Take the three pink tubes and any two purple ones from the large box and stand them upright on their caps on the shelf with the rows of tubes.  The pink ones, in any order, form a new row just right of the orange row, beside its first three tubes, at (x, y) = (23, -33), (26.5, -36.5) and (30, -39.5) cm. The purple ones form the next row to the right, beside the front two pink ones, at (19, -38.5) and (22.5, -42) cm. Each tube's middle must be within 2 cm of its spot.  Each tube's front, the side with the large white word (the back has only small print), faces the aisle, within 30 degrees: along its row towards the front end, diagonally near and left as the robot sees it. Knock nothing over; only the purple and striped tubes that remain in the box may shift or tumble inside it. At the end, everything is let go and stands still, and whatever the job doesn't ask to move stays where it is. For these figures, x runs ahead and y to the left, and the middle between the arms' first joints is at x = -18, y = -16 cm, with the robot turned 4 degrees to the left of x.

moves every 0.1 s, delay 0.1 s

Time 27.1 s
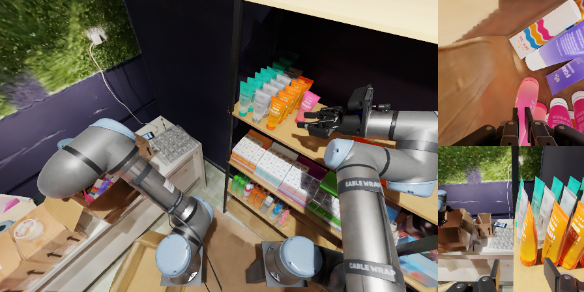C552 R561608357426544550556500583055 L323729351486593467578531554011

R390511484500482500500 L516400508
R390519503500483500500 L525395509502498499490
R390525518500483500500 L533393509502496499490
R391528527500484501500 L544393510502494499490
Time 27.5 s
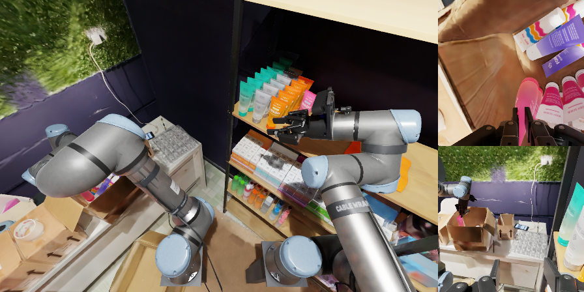C552 R535611356419544539543500590055 L329705353488594468578529555011

R392531532500485501500 L554393511501492499490
R394531532499486500500 L563397512501490499490
R396531530499488500500 L570401512501489500490
R401529527499489500500 L581412514501487500490
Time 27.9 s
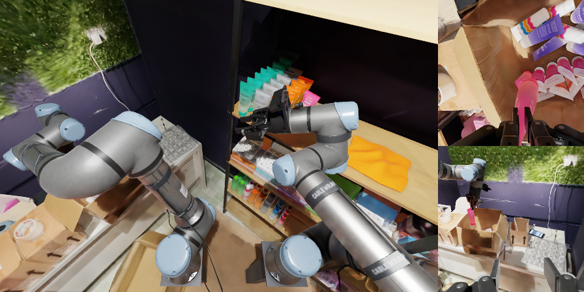C552 R513618363415544530533500594055 L341683356491594468575528560011

R405526526500490500500 L590422515501485500490
R421522521500492500500 L600434516501483500490
R436518517500494500500 L607442517501482499490
R457512511500496500500 L611448518501481499490
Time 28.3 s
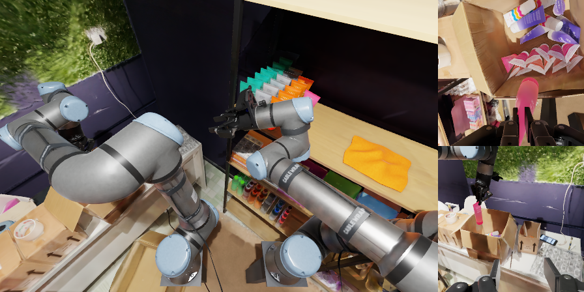C552 R490624370413544523525500597055 L366664360496595468565527571011

R474508507 L613451518501481499490
R486504504 L614453519501480499490
R493502502 L615454519501480500490
R496501501 L615454519502480500490
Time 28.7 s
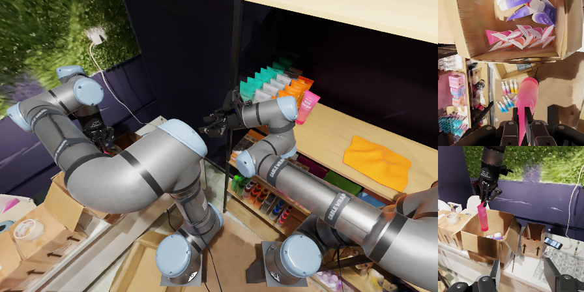C552 R485625371413544521524500597055 L393653364502595468553526581011

R498501501 L616454518502480500490
L616454518502480500490
L616454518502480500490
L615455518501480500490
